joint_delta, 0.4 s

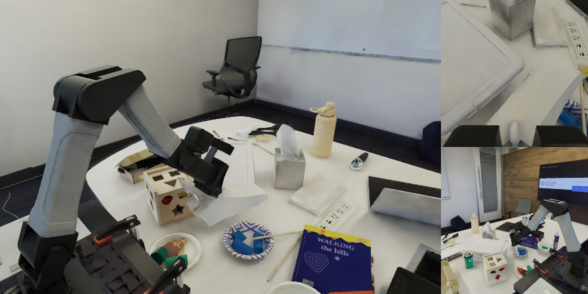R joints 6 119 59 17 6 7, 467 40 143, 73 -2 -68, -5 -100 -2, 7. Camera -23 -464 656, 64 63 -45, 70 -72 -2

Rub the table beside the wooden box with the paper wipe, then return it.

R496533479574475457493
